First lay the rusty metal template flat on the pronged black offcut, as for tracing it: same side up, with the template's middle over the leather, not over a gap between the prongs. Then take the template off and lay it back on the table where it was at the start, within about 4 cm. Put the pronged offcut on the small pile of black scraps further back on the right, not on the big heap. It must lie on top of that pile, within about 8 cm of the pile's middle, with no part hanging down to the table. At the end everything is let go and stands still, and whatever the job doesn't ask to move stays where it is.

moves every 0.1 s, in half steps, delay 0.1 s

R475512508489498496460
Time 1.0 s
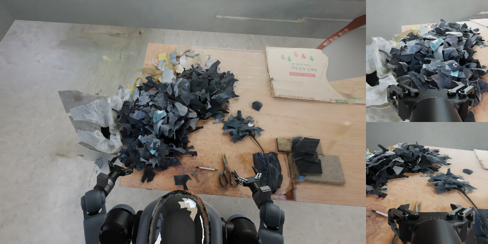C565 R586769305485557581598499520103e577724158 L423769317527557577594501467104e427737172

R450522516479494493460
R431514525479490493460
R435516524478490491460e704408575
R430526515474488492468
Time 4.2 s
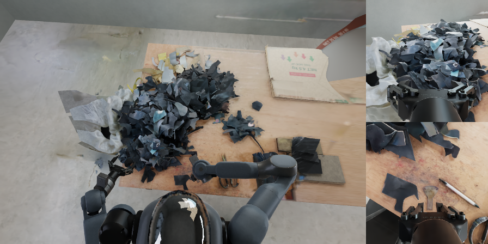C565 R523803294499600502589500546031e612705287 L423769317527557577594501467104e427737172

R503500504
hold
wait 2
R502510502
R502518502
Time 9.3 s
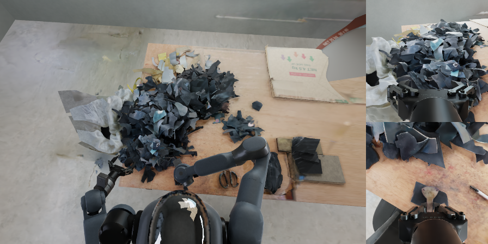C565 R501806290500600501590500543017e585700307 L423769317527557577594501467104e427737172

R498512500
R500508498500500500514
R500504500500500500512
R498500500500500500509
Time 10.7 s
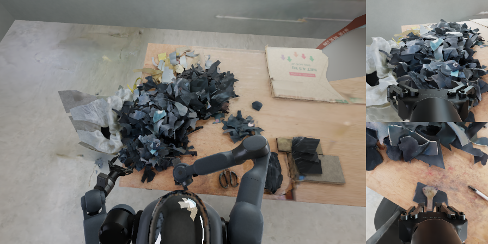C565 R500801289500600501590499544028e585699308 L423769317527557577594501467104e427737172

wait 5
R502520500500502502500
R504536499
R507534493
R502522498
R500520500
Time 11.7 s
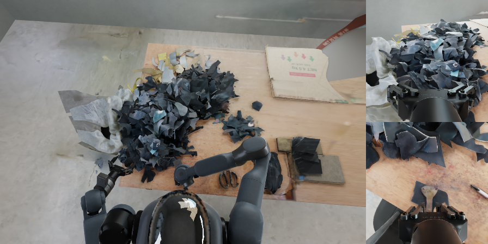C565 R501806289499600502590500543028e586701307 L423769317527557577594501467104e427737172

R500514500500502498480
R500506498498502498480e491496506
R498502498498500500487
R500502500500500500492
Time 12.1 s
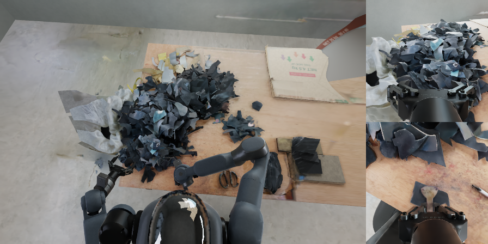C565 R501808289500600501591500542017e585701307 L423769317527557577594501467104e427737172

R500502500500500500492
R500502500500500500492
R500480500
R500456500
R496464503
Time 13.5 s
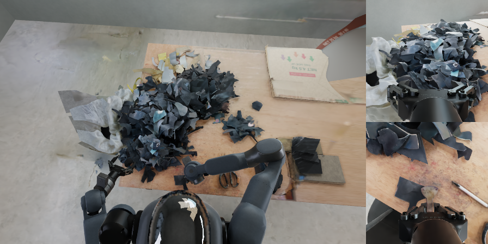C565 R517803293500600501590499545017e599693301 L423769317527557577594501467104e427737172

R539502506
R519516503
R512530500
R514528498
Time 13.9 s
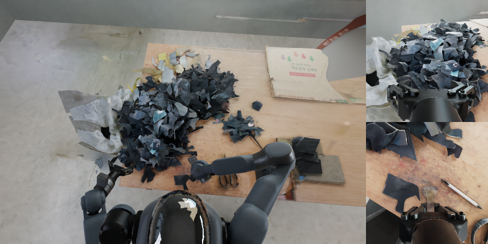C565 R523806294500600502589499546017e605691297 L423769317527557577594501467104e427737172

R506516499
R500512500
R502510500500500500514
R500504498498500500512
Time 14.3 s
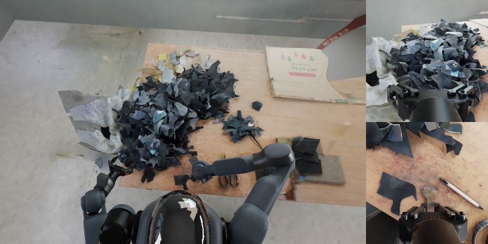C565 R524808294500600502589499546018e606693297 L423769317527557577594501467104e427737172

R498500500498500502509
hold
Re497494505
Re495494505
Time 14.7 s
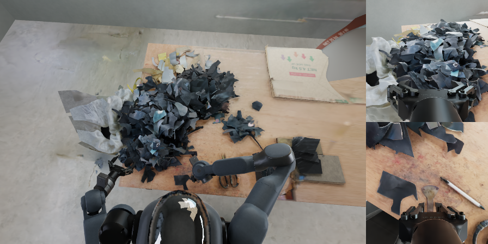C565 R523808294499600501589500546027e606692296 L423769317527557577594501467104e427737172

hold
R500476498
R500450498
R498460502
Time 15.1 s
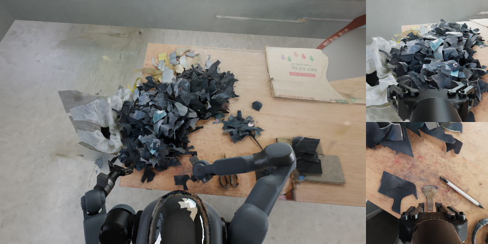C565 R524806294500600500589500546027e606691297 L423769317527557577594501467104e427737172

R498484502
hold
hold
hold
R488500498500486498540
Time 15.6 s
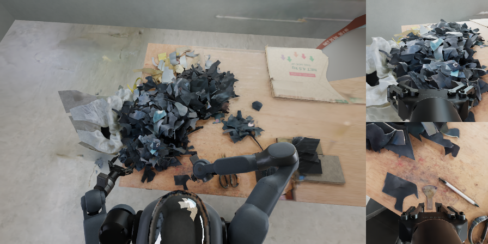C565 R523802294499600501589500546027e605688297 L423769317527557577594501467104e427737172

R473502498500472498540
R468504501502466500532
R468504501502466502514
R469504499500466500505e447468537
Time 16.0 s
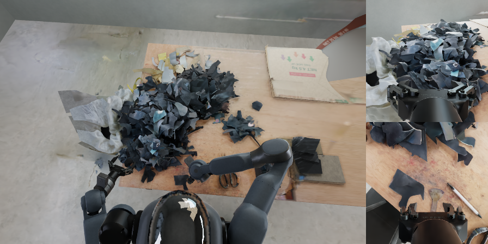C565 R518802293499600501578500563068e600687301 L423769317527557577594501467104e427737172

R468504501500466500500e438458540
R471502507502466498500
R472504502500466498500
R468504501500466500500e442468527
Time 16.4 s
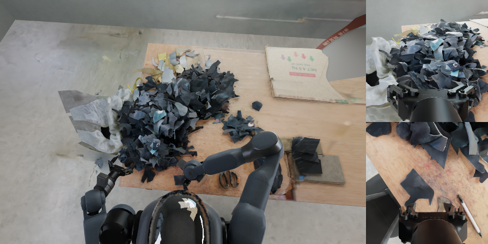C565 R510803292499600500557500582071e588682308 L423769317527557577594501467104e427737172

R468504503500466500500e434458529
R473502506502466500500
R472504504502468500500
R469504499500466500500e420450519
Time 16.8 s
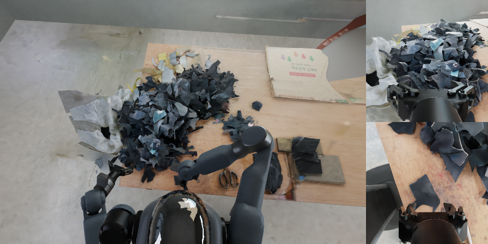C565 R504804291498600500535500594071e576676312 L423769317527557577594501467104e427737172

R470504501500466498500e409438516
R475502508502470498500
R479502507502474500500
R482502503500480500500e448468502
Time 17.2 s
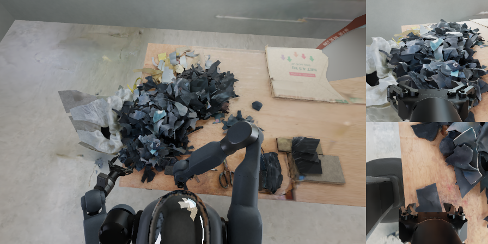C565 R498804291498600500512500599071e563669315 L423769317527557577594501467104e427737172

R490502504500488498500e453466499
R493502507502490500500
R490502504502488500500
R488502500500486500500e474490500
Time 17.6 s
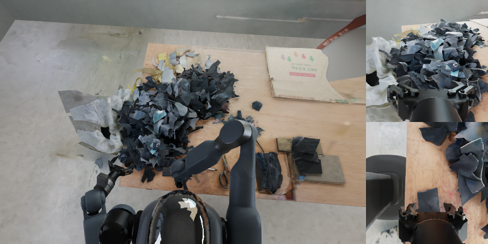C565 R496804291499600500504500600071e557665315 L423769317527557577594501467104e427737172

R486502502500486500500e480496501
R489502506502488500500
R492500499500494500500
R495500497
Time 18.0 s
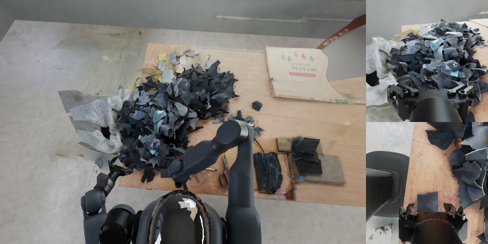C565 R494804291499600501495499600071e555665315 L423769317527557577594501467104e427737172

hold
hold
hold
R497516496
R495530493
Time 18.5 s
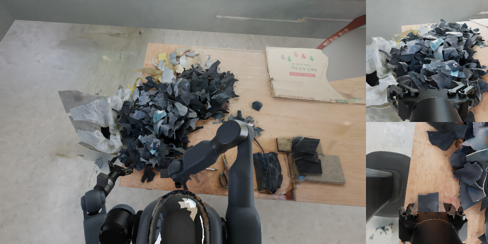C565 R493805291498600500495499600071e555666316 L423769317527557577594501467104e427737172

R499528492
R502520498
R500510502500500498493
R502504500500500498493
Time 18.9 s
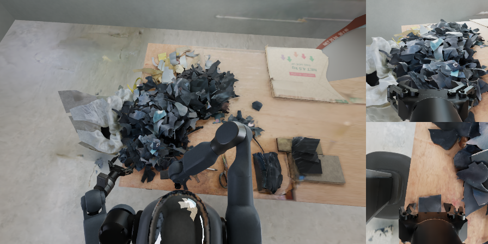C565 R493809290498600500495500600070e555670316 L423769317527557577594501467104e427737172

R502502500500500498489
R502502498500500498492
R501502496500500498483
R501502496500500498485
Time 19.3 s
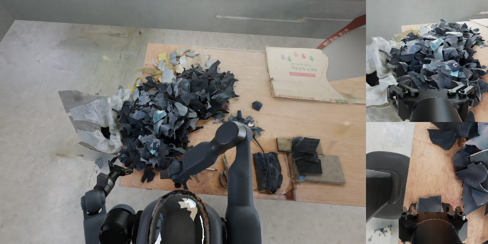C565 R492809290498600501495499600061e555670316 L423769317527557577594501467104e427737172

R503502495500500498487
R503504495500500498487
R501502496500500498487
R501488496
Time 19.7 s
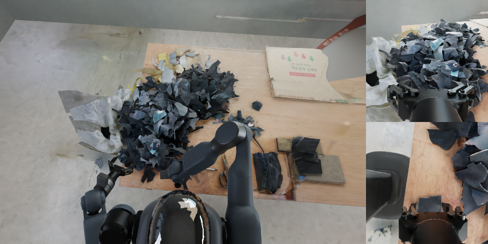C565 R492809290498600501495499600061e555670316 L423769317527557577594501467104e427737172

R501472496
R500460500
R496458503
R496474501
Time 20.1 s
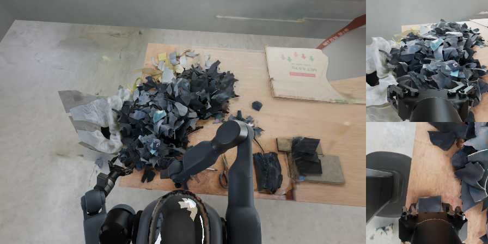C565 R493803290499600500496500600061e554665315 L423769317527557577594501467104e427737172

R496490501
R498496498
R498498498
R498498498
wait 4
R517484518
R536468533
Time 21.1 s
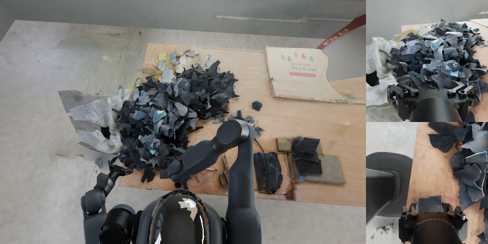C565 R494801290498600500495500600061e556660314 L423769317527557577594501467104e427737172

R548464547
R549466543e526430474
R551468543e518428471
R554470548
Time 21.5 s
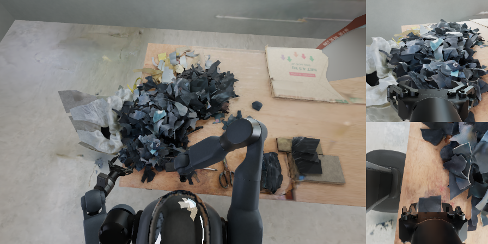C565 R501794298498600500495500600061e561650311 L423769317527557577594501467104e427737172

R554476548
R552480548
R553486552500504500490e521462476
R555488554e517466477
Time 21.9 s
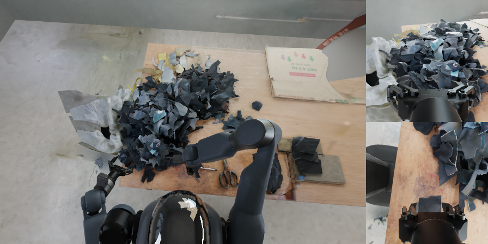C565 R512789306498600499494500600061e568642306 L423769317527557577594501467104e427737172

R557492556502504500490
R555498556
R557502554502504500490
R557502554
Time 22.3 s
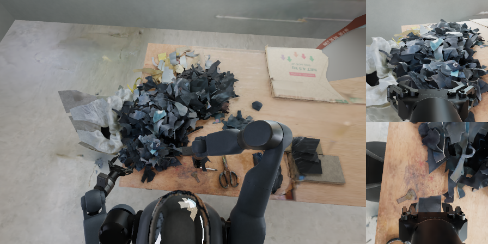C565 R523788318498600500496500600061e572638302 L423769317527557577594501467104e427737172

R557502554502506498490
R555502554500506498490
R555502556
R558502558502504500490
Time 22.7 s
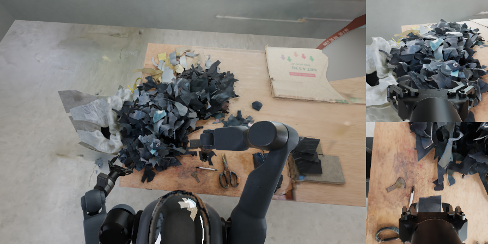C565 R534789327498600499498501600061e576637301 L423769317527557577594501467104e427737172

R557502556
R557504552502504500490
R559506551e534520499
R559506551500506498490e536524498
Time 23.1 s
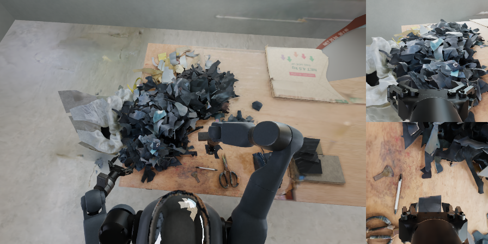C565 R543789336498600501499499600061e580638300 L423769317527557577594501467104e427737172

R555504552500506500490
R553502554
R561504551500504500490
R561506551
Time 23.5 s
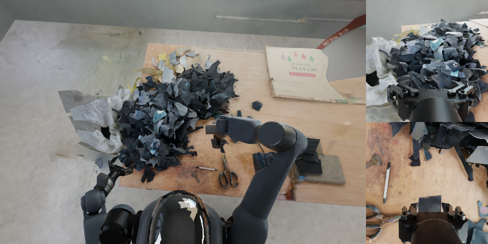C565 R553790346498600500501500600061e585642300 L423769317527557577594501467104e427737172

R561506553502504498490
R561504553e525530502
R561504551500506498490e527532502
R557504552500506500490
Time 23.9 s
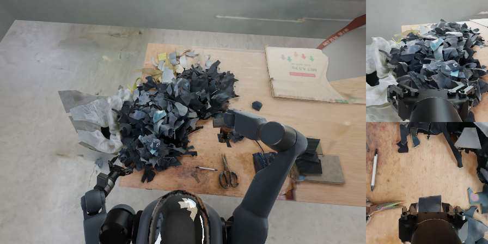C565 R566791357499600500503500600061e588648301 L423769317527557577594501467104e427737172

R555504554
R559504553502504500490
R563504551
R565504551502506498490
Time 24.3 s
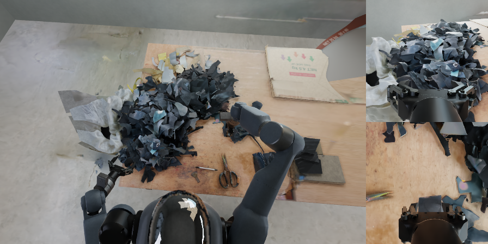C565 R576791367498600500504500600061e589654303 L423769317527557577594501467104e427737172

R565504552
R563504551e510548511
R542502532e509534505
R533506529500504500490
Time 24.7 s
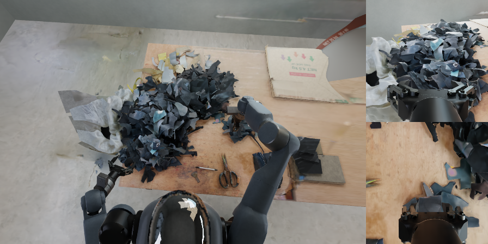C565 R586792375499600501506499600061e590661305 L423769317527557577594501467104e427737172

R533508529
R537508531
R524504521502504500490
R517510516
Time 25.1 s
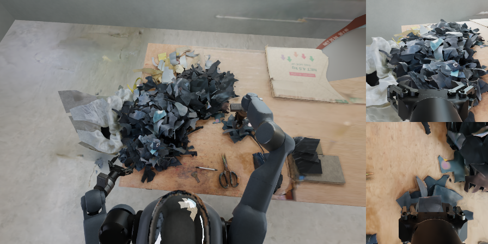C565 R591793380498600500507500600061e589667307 L423769317527557577594501467104e427737172

R516514512
R516516510
R511512508
R509512507
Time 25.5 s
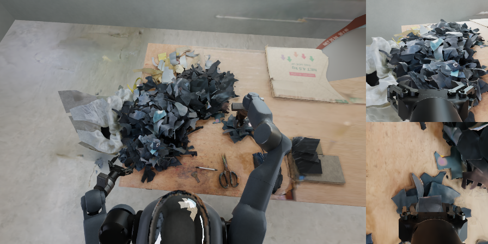C565 R593795382498600501508500600061e589670307 L423769317527557577594501467104e427737172

R511512506
R511512506
R511510506
R507504503
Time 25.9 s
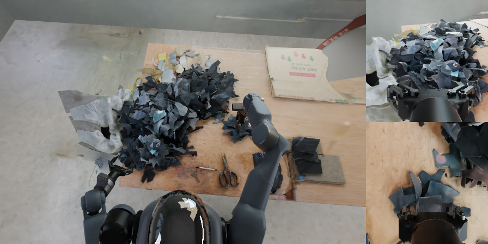C565 R595797384498600501508500600061e588674308 L423769317527557577594501467104e427737172

R504502501
hold
hold
hold
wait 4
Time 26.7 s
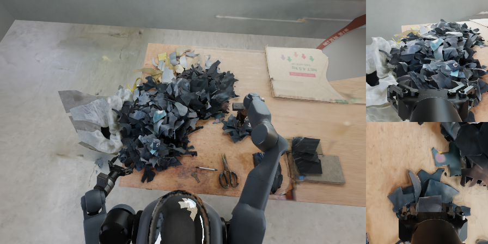C565 R595798384498600501508500600061e588674308 L423769317527557577594501467104e427737172

R500500500500500500516
R500500500500500500516
R500500500500500500513
hold
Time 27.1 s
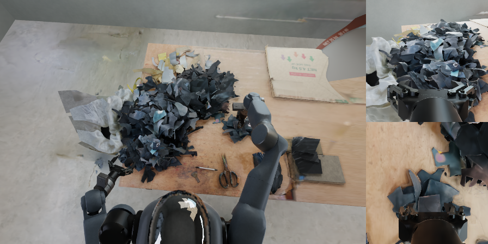C565 R595798384498600501508500600075e588674308 L423769317527557577594501467104e427737172

hold
hold
hold
R500466498
R502432498
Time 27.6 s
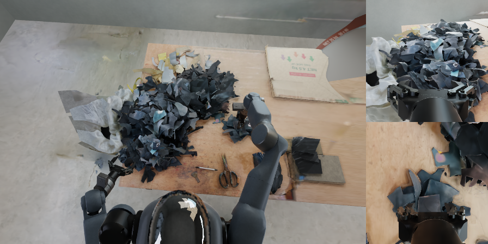C565 R594796383498600500508500600076e589671307 L423769317527557577594501467104e427737172

R514416484
R522426462
R527440439
R528446433e559434440
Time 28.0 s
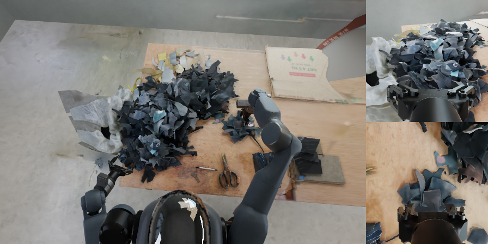C565 R598782379498600501508499600076e593660303 L423769317527557577594501467104e427737172

R517470457e542466459
R497492484
R491500495
hold
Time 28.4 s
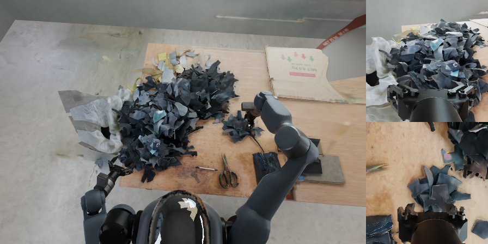C565 R601777372498600501508500600076e600653296 L423769317527557577594501467104e427737172

hold
hold
hold
hold
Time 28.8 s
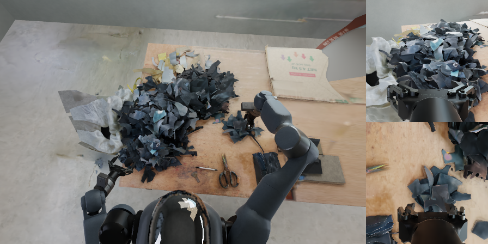C565 R600776372498600501508500600076e600653296 L423769317527557577594501467104e427737172

hold
hold
hold
hold
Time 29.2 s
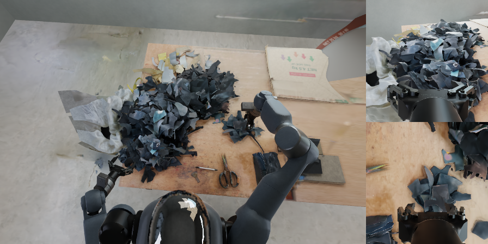C565 R600776372498600500508500600076e600653296 L423769317527557577594501467104e427737172

hold
hold
hold
hold
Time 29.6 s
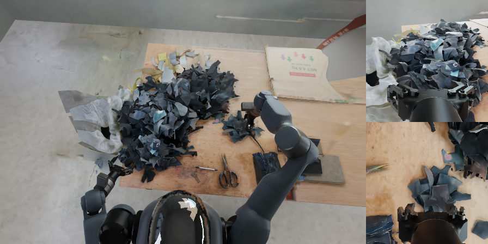C565 R600776372498600500508500600076e600653296 L423769317527557577594501467104e427737172

done
